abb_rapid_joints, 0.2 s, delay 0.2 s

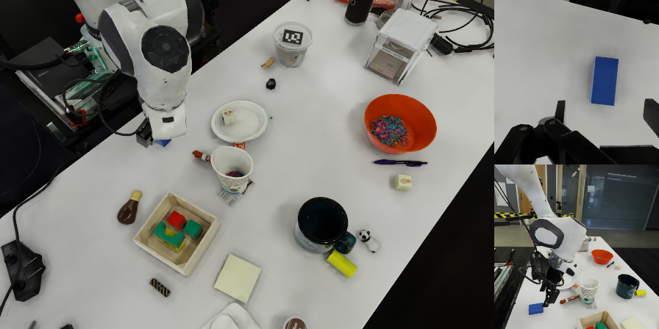R joints -1 2 -15 -152 -10 135 -22, 308 -116 82, -35 -4 -94, -24 97 5, 76. Camera 783 -306 764, -32 34 -88, 73 68 -1
MoveAbsJ [-1.1,1.9,-15.2,-152.4,-9.8,135.1,-21.5], vmax, fine, tool0;
g_MoveTo 76.3;

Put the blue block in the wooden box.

MoveAbsJ [-0.7,7.5,-15.3,-155.4,-10.2,142.1,-12.8], vmax, fine, tool0;
g_MoveTo 76.0;
